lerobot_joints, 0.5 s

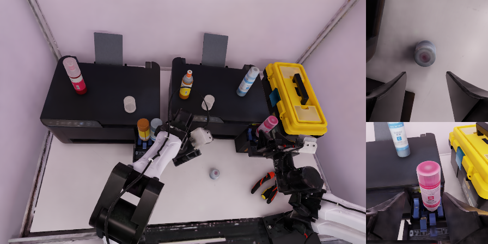R joints 42 47 10 44 53 1, 279 -241 214, 98 -20 7, -20 -97 -11, 59. L joints -35 108 73 -34 16 41, 311 55 56, 12 -43 -90, -98 -20 -4, 58. Camera 36 211 821, 46 -22 -86, -20 -97 15
{"right_j1.pos": 41.6, "right_j2.pos": 47.4, "right_j3.pos": 10.0, "right_j4.pos": 44.0, "right_j5.pos": 53.1, "right_j6.pos": 1.2, "right_grip.pos": 67, "left_j1.pos": -35.3, "left_j2.pos": 108.2, "left_j3.pos": 72.8, "left_j4.pos": -34.1, "left_j5.pos": 15.5, "left_j6.pos": 40.5, "left_grip.pos": 66}

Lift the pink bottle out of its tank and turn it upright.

{"right_j1.pos": 36.4, "right_j2.pos": 56.2, "right_j3.pos": 15.6, "right_j4.pos": 43.8, "right_j5.pos": 53.0, "right_j6.pos": 1.4, "right_grip.pos": 66, "left_j1.pos": -36.4, "left_j2.pos": 112.6, "left_j3.pos": 76.7, "left_j4.pos": -34.0, "left_j5.pos": 15.4, "left_j6.pos": 40.1, "left_grip.pos": 65}
